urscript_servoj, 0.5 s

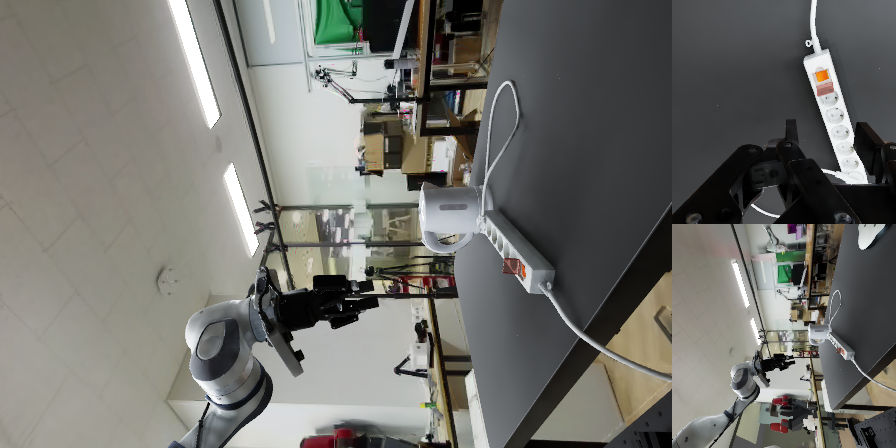R joints -3 -34 5 -154 -8 128 5, 389 -14 317, 13 -15 -98, 0 99 -16, 47. Camera -25 -579 300, 73 68 11, 7 9 -99
servoj([-0.0502, -0.5906, 0.0910, -2.6925, -0.1367, 2.2369, 0.0848])
rq_move(119)

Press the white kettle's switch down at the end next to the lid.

servoj([-0.0233, -0.3332, 0.1508, -2.5225, -0.1827, 2.3396, 0.0498])
rq_move(254)
